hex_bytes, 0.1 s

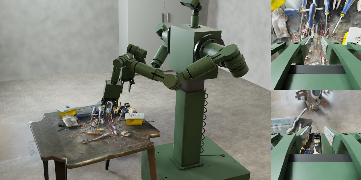R -71 753 2053, -12 94 33, 94 0 34, 46. L -165 768 1730, -21 94 27, 96 15 22, 29. Camera 860, 0 34 94, 100 0 0

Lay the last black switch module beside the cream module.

80080080080080080070A843857813800800800B87
